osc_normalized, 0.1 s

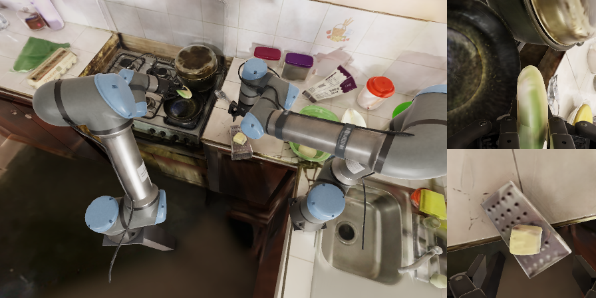R 354 -133 328, -3 3 -100, -55 -84 -1, 85. L 629 145 244, 32 -68 -66, 29 -60 75, 24. Camera -186 -11 1160, 46 -3 -89, -6 -100 1

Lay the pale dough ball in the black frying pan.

[-0.015, 0.014, -0.011, -0.004, -0.009, 0.013, -0.94, 0.021, 0.007, -0.111, 0.000, 0.000, 0.000, 0.46]
